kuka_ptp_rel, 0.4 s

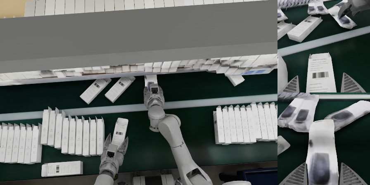R joints -51 8 -23 -112 26 -63 -48, 568 -37 35, 71 -3 -71, -4 -100 1, 60. L joints 116 37 1 -154 -25 32 22, 304 164 57, 75 -18 -64, -26 -96 -4, 79. Camera 77 57 1313, 35 -1 -94, -7 -100 -2

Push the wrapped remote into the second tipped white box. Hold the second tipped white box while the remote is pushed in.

R: PTP_REL {A1 -0.57, A2 -1.48, A3 -0.16, A4 0.45, A5 0.09, A6 1.66, A7 1.62}
R: GRIP(61.9)
L: PTP_REL {A1 -2.85, A2 -0.57, A3 -0.61, A4 2.93, A5 -2.51, A6 -0.23, A7 -2.51}
L: GRIP(80.3)
